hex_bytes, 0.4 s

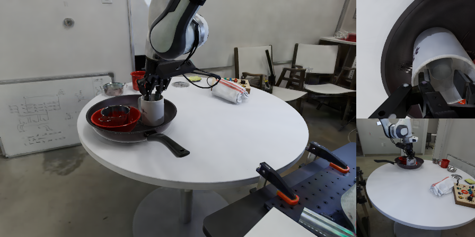R -86 309 737, -16 97 16, -74 0 -67, 38. Camera 399, 1 46 89, 100 -2 0

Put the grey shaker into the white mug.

81E800703800800800746
